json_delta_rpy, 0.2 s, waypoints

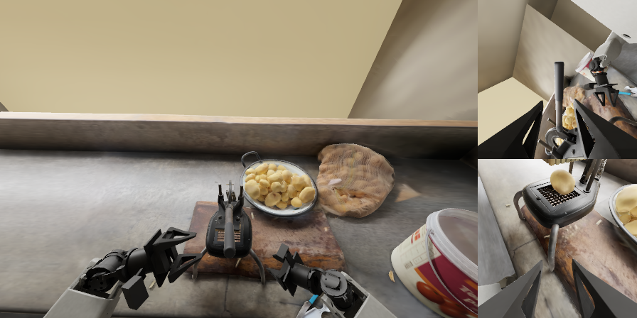R 356 -66 170, 48 63 -61, 80 -60 0, 48. L 314 164 418, 16 -96 22, -52 -27 -81, 51. Base. Camera 155 62 810, 79 -1 -62, 0 -100 1

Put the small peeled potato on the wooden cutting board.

{"right": {"position": {"x": 20.9, "y": -19.3, "z": 5.0}, "rotation": {"roll": -2.2, "pitch": 0.6, "yaw": 6.9}, "grip": 0.61}, "left": {"position": {"x": -3.0, "y": 21.1, "z": -11.2}, "rotation": {"roll": 1.1, "pitch": 1.0, "yaw": -0.2}, "grip": 0.58}}
